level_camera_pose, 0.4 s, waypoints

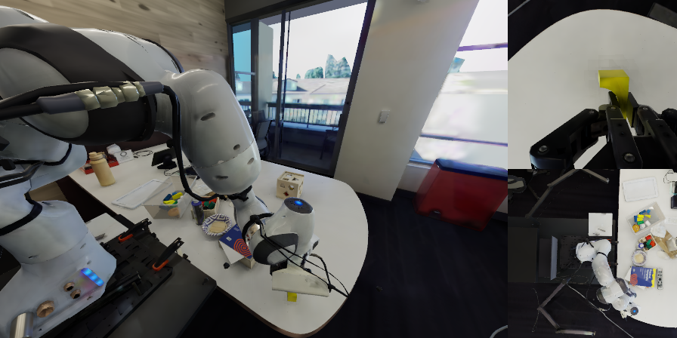R 112 595 324, 2 100 0, -99 2 13, 14. Camera 655, 0 44 90, 100 1 0
R528649331502600500401502513014

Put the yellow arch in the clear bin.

R510626348505600499401505512000
